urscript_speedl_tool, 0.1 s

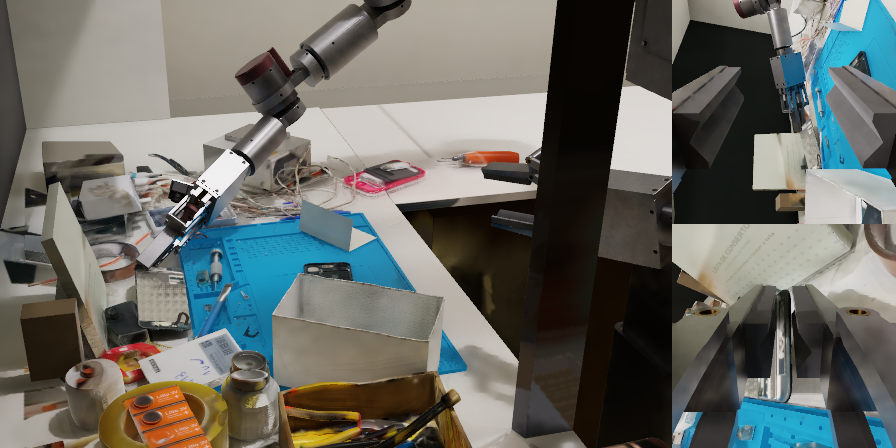R -253 522 1015, -50 34 -79, -30 79 53, 9. L 183 371 884, -67 16 72, 23 97 1, 48. Camera 561, 0 42 91, 100 0 0

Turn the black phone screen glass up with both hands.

speedl(in_tool([0.042, -0.095, -0.054, 0.30, -0.18, 0.56]), a=5) # right
rq_move(255) # right
speedl(in_tool([0.000, 0.000, 0.000, 0.00, 0.00, 0.00]), a=5) # left
rq_move(102) # left
